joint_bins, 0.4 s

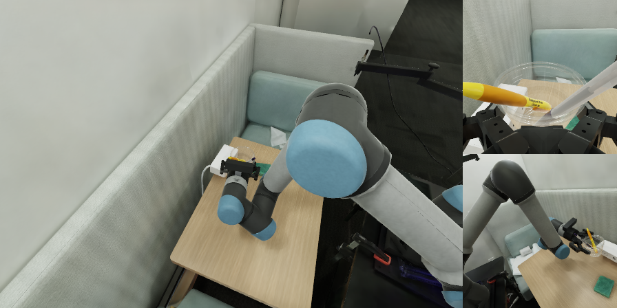R joints -172 -28 108 -203 -157 55, 588 -10 141, 34 -88 -33, -93 -36 1, 85. Camera 362 502 817, 31 -58 -75, -85 -53 6

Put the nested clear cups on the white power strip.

125 130 116 130 130 119 255
